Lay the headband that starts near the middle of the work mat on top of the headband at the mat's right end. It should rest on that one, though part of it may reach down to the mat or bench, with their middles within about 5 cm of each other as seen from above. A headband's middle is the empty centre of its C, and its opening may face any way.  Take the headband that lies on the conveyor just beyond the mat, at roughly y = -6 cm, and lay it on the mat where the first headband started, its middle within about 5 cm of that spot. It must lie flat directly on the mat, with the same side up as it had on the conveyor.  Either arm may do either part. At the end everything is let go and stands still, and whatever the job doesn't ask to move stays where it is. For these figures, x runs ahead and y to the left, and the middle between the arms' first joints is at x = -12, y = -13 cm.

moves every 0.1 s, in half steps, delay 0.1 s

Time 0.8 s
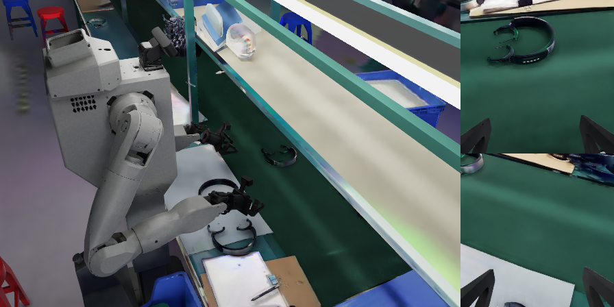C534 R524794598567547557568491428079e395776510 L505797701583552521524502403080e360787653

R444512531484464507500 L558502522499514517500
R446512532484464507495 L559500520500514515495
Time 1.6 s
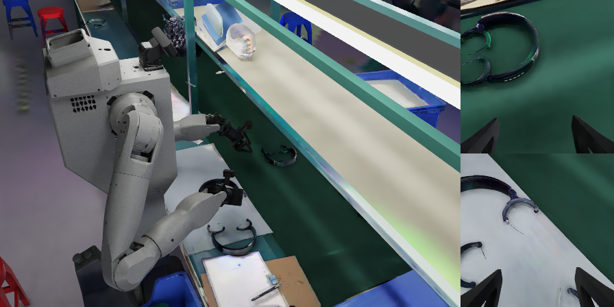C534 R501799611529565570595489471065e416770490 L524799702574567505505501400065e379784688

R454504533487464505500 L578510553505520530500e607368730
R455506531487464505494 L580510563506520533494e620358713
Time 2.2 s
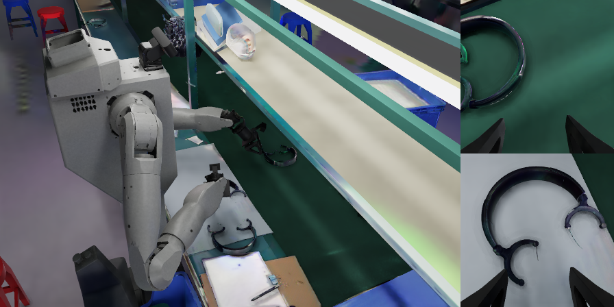C534 R483802621496576565599495512054e440769488 L537802701564577494490500401054e395769717

R489500517494486500500 L574504584506514533500e630344631
R481504514495484502500 L568502586507512531500e623352617
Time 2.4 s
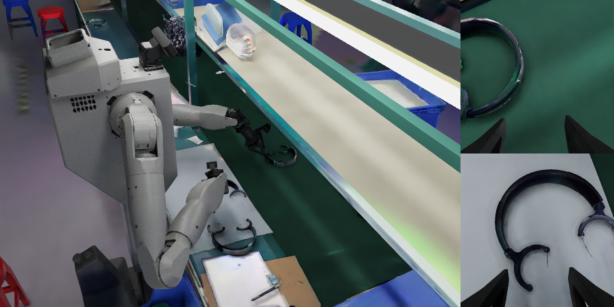C534 R483801623495578563598493516054e445769489 L540803701560580492487500401054e400764722

R471508514493482506500 L562498586506510526500e612360602
R486502514495488502500e518510520 L557494584507508525500e602368589
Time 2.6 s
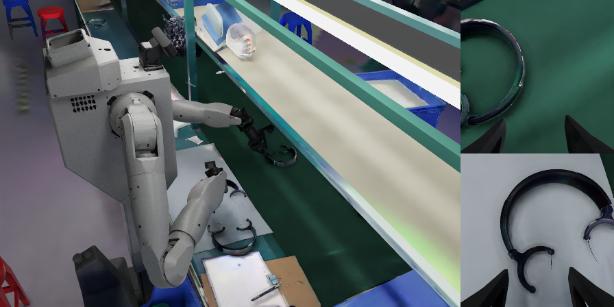C534 R478802624488579560597496524054e448769490 L543805702556582491484500401054e405759726

R491502511497492501500e510512519 L550490579507506520500e590380576
R488502513498492504494 L546488573506504518495e579390565
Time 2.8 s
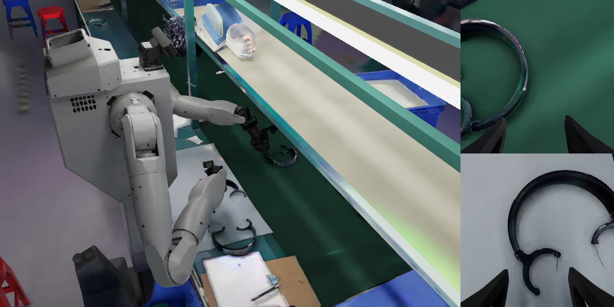C534 R479802624488580559596495526054e450769491 L544805704553584490482500402054e409755729

R482502512498490506494 L540486566505504513495e569402554
R484502513497490503500 L537484558504502510500e560414544
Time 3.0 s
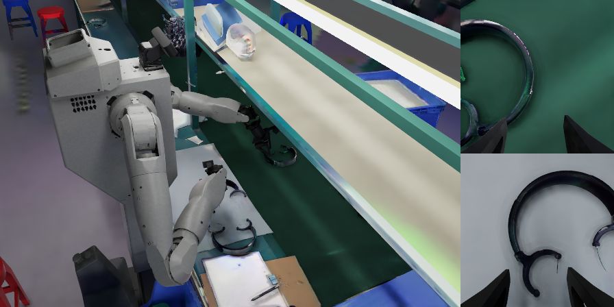C534 R477803625484580557595497530048e452770492 L547806707549586489480499402048e414748733

R487500512497492503500e505512519 L532482548503502508500e551426534
R490502509497496503500e495512517 L526480537e537440526
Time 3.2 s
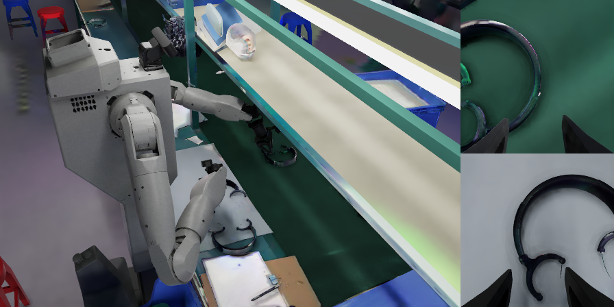C534 R476803626483581556594498533048e453771493 L549807709546588489479499402048e418743736

R493502508 L520478525e521462517
R494502504 L513480516
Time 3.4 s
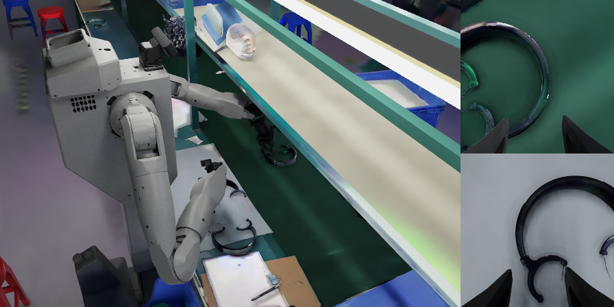C534 R476802627482581555594498533048e453771494 L550806711545588490479499402048e420740738

R495502502 L506490507
R495502502 L498502504
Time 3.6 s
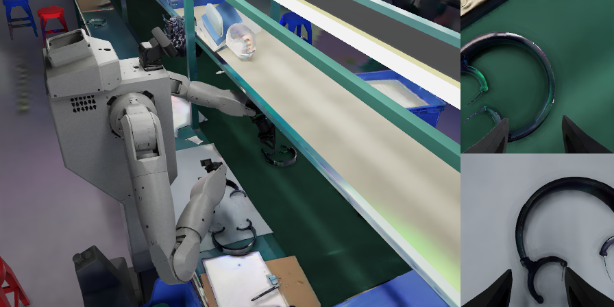C534 R476802627482581555594498533048e453771494 L552803713547588490479500402048e421738738

R495502502 L497504503
R496502500 L498502504
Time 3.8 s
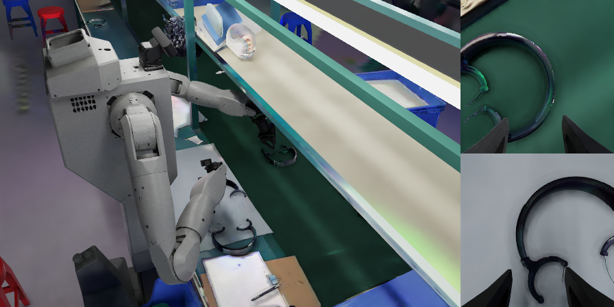C534 R476803627482581555594498533048e453771495 L552803713547588490479500402048e421738738

hold
hold
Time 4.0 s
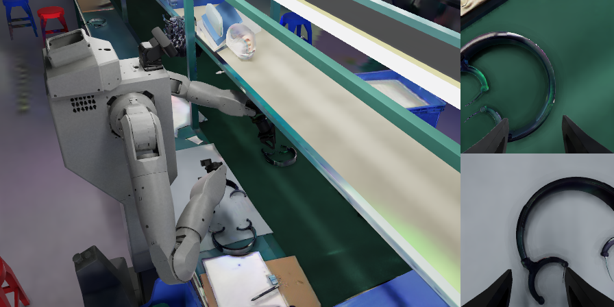C534 R475803627482581555594499533048e452772495 L552803713547588490479500402048e421738738

hold
hold
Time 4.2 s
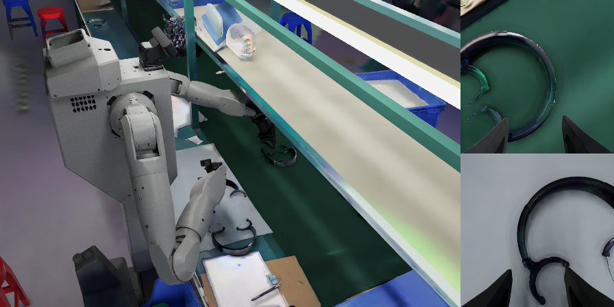C534 R475803627482581555594499533048e452772495 L552803713547588490479500402048e421738738

hold
R485516509 L503518488
R470530516 L507536477
R458546524 L513558464500504500500
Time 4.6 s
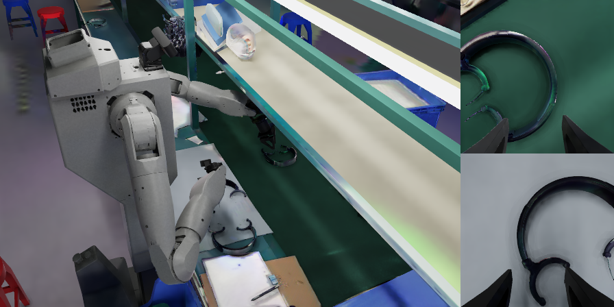C534 R474805628482582555595499533048e451773496 L552805713547588491480500402048e422739737

R454548527 L517564453e536506480
R471536523 L516546461e533496488
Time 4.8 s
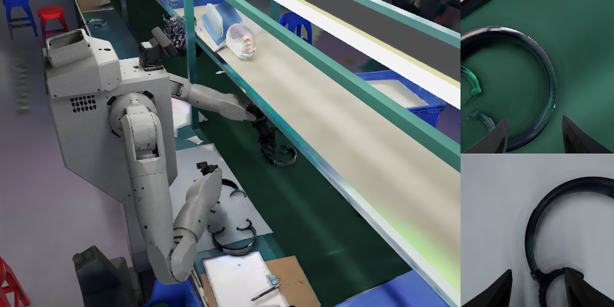C534 R469810630481582555594500533048e448774497 L552814709546588490478500402048e424740736

R484530524e464520524 L521526480
R491528522e465520527 L538506498
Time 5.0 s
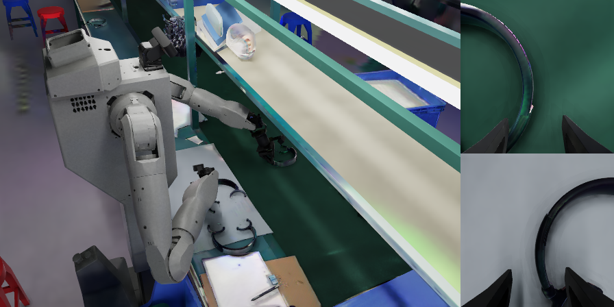C534 R467813632481582555594499533048e445776500 L552819705544589488477498403048e426741734

R489528521 L533510498
R489520517 L519516490e525492493
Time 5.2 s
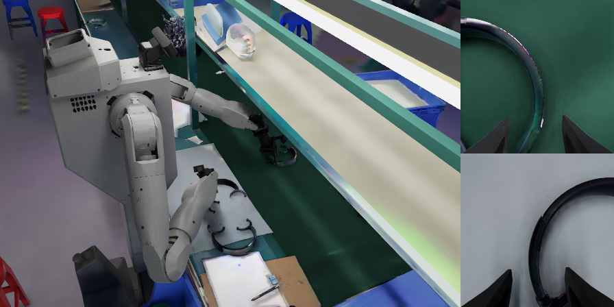C534 R466816634482581555595499533048e442778502 L556819708546588491479501402048e428741733

R493514512 L515514485e526488495
R500514511 L515510491
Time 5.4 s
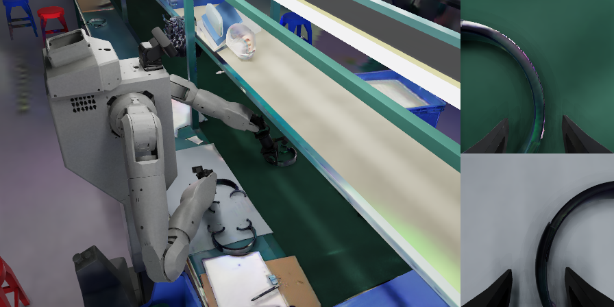C534 R465818635481581555594500533048e441779503 L554824705544589489477499403048e430741733

R500512511e479510515 L524496499
R497512512e476510516 L522496498
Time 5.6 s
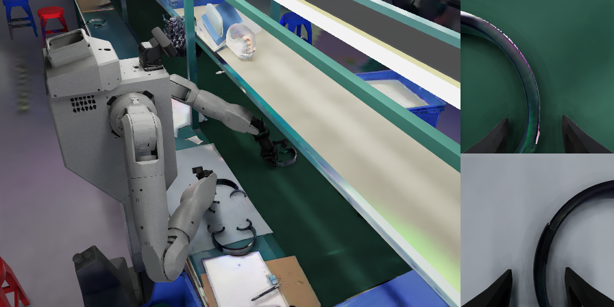C534 R465819636482582555594499533048e440779504 L556824706545589490478500402048e431740732

R491510511 L516504493
R495512511 L515508491e521490496
